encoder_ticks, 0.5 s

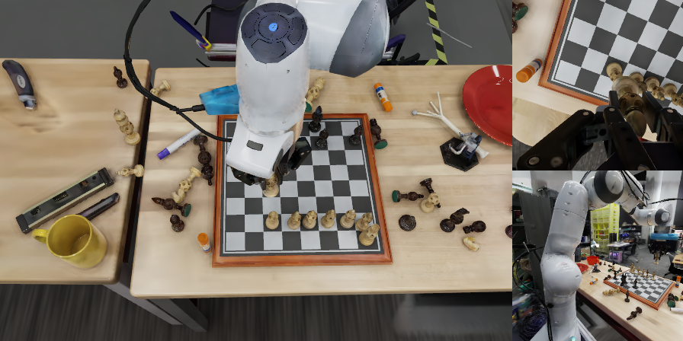R joints -11 16 -1 -95 4 113 -34, 642 -124 197, 3 2 -100, -35 94 1, 25. Camera 947 -159 844, -45 1 -89, 2 100 1
1927,2230,2034,967,2091,3339,1665,25

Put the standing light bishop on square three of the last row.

2044,2343,2048,1107,2058,3303,2012,0
